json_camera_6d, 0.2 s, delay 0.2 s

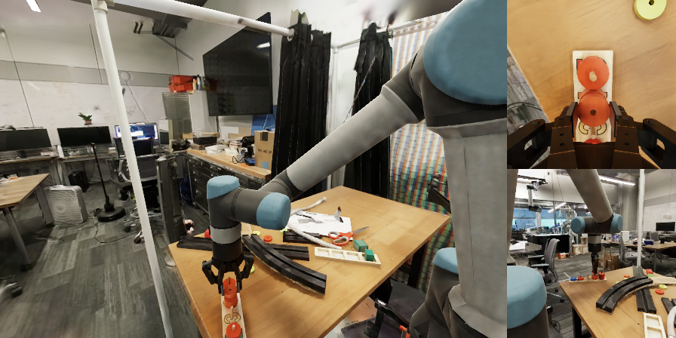R -63 316 553, 3 97 25, 98 -8 18, 34. Camera 512, -3 -97 -25
{"arm": {"position": [-0.063, 0.316, 0.553], "rotation": [-0.194, -0.240, 0.951, 0.981, -0.079, 0.180], "gripper": 0.034}}

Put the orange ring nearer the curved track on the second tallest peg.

{"arm": {"position": [-0.062, 0.320, 0.553], "rotation": [-0.195, -0.239, 0.951, 0.980, -0.080, 0.181], "gripper": 0.020}}
